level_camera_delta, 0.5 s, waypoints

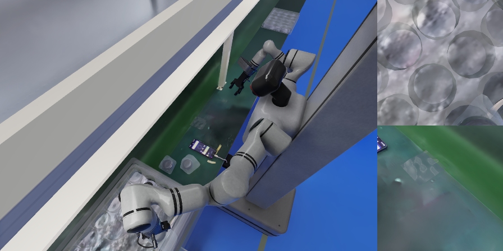R 296 876 929, -47 87 -18, -35 0 94, 63. L -107 745 91, 0 100 0, 94 0 34, 55. Camera 1006, 0 81 59, 100 0 0

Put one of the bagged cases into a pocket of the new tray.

R500500500500500500501 L497503501500500500460
